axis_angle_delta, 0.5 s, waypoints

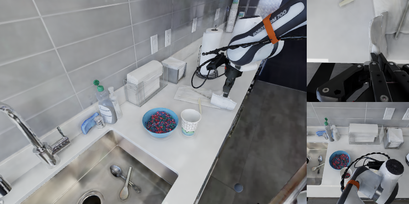R 482 -107 128, -1 -1 -100, 36 -93 1, 8. Camera 156 507 584, 67 -39 -63, -53 -85 -4

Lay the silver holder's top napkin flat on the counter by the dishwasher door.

position: -5.4 12.6 -5.4; rotation: 0.42 -0.69 -0.60 1.2; gripper: 0.0
